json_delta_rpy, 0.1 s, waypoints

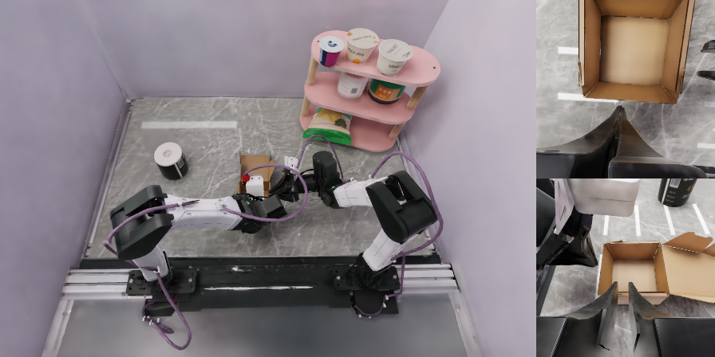R 252 -25 113, 0 98 -20, 100 0 -1, 16. L 194 42 63, 64 4 -77, 4 -100 -2, 0. Camera -187 17 949, 51 -3 -86, -2 -100 3

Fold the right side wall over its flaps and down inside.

{"right": {"position": {"x": 7.4, "y": 2.8, "z": -3.3}, "rotation": {"roll": -0.6, "pitch": -0.2, "yaw": -1.7}, "grip": 0.18}, "left": {"rotation": {"roll": -0.5, "pitch": 0.4, "yaw": 0.0}}}
